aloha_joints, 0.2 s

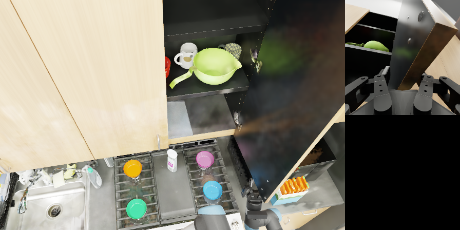R joints -272 -52 85 -295 -61 71, 236 -526 524, 48 -12 87, -32 -95 4, 43. Camera -132 -1 1741, 58 -16 -80, -28 -96 -1
[-4.748, -0.912, 1.480, -5.155, -1.061, 1.232, 0.50]

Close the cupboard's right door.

[-4.734, -0.972, 1.577, -5.221, -1.074, 1.088, 0.49]
